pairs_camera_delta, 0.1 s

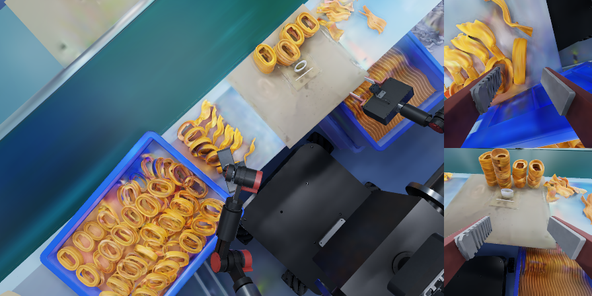R 481 -211 1404, -57 -49 66, 68 -74 3, 70. L 27 71 1426, 2 0 100, 30 96 -1, 47. Camera 1530, 0 -4 -100

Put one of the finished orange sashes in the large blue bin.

R: position x=+0 y=-2 z=-2 rotation rx=-0.1 ry=+0.0 rz=+0.0 | L: position x=+3 y=-1 z=+25 rotation rx=+0.5 ry=+2.6 rz=+0.4 grip=-1
